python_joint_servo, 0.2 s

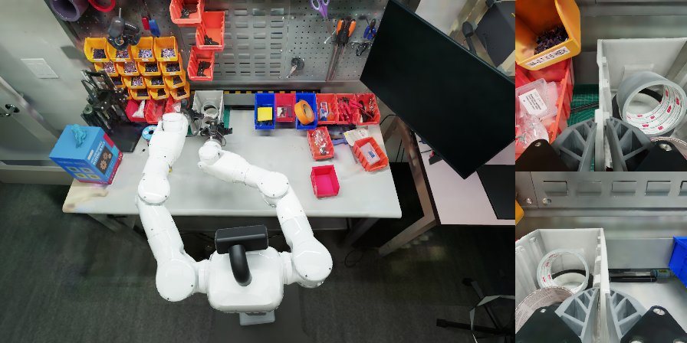R joints -3 -101 -9 -45 106 0 -61, 735 85 161, 96 -11 -28, -11 -99 0, 4. L joints -14 -68 30 -38 -119 30 3, 804 212 165, 80 -13 -59, -16 -99 0, 4. Camera -153 -39 1189, 50 -3 -87, -10 -100 -2
right.servo_j([-0.050, -1.759, -0.150, -0.783, 1.858, -0.001, -1.069])
right.gripper.move(0.004)
left.servo_j([-0.237, -1.181, 0.528, -0.657, -2.069, 0.519, 0.048])
left.gripper.move(0.004)

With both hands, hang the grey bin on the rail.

right.servo_j([-0.052, -1.771, -0.150, -0.751, 1.858, 0.007, -1.047])
right.gripper.move(0.000)
left.servo_j([-0.225, -1.202, 0.529, -0.614, -2.064, 0.522, 0.029])
left.gripper.move(0.000)
